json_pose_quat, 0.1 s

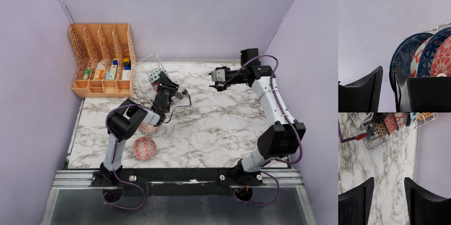R 385 -156 281, 28 83 -49, 77 11 62, 49. L 476 66 214, 97 -16 18, 20 19 -96, 20. Camera -168 42 961, 49 -1 -87, -1 -100 0
{"right": {"position": [0.385, -0.156, 0.281], "rotation": [0.113, -0.450, -0.737, -0.492], "gripper": 0.049}, "left": {"position": [0.476, 0.066, 0.214], "rotation": [0.559, -0.359, 0.532, -0.525], "gripper": 0.020}}

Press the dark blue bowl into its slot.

{"right": {"position": [0.351, -0.148, 0.313], "rotation": [0.146, -0.528, -0.705, -0.450], "gripper": 0.050}, "left": {"position": [0.475, 0.069, 0.206], "rotation": [0.522, -0.415, 0.540, -0.514], "gripper": 0.025}}
